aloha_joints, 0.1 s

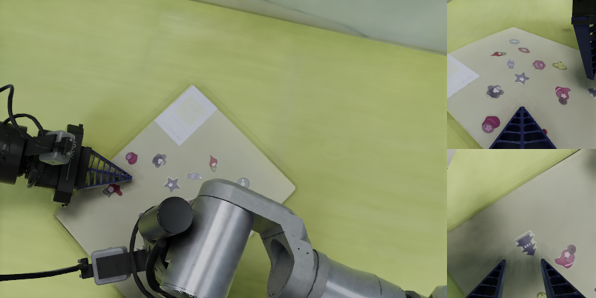R joints -40 -15 62 -107 -39 85 -124, 189 100 44, -10 39 -92, 91 41 8, 40. L joints -40 61 -85 -63 2 -59 54, 296 172 43, 9 -92 -38, -99 -10 1, 0. Camera 162 -12 823, 26 5 -96, 21 -98 0
[-0.704, 1.065, -1.484, -1.101, 0.031, -1.024, 0.945, 0.00, -0.697, -0.255, 1.080, -1.867, -0.689, 1.480, -2.172, 0.39]

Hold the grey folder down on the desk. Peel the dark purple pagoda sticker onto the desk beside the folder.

[-0.716, 1.049, -1.490, -1.071, 0.020, -1.046, 0.938, 0.00, -0.740, -0.244, 1.109, -1.825, -0.721, 1.455, -2.181, 0.38]
